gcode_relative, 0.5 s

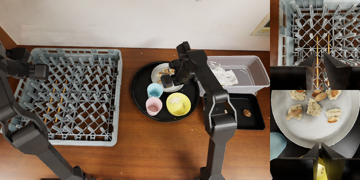R 454 -169 68, 8 6 -99, 26 -97 -4, 4. L 434 477 200, 38 0 -92, -3 -100 -1, 13. Camera 56 40 805, 44 0 -90, 0 -100 -1

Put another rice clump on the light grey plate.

T1 G91 G1 X-64.5 Y10.7 Z6.8 A-1.8 B6.0 C-23.6 S5.0
T2 G91 G1 X0.0 Y0.0 Z0.0 A0.0 B0.0 C0.0 S13.5
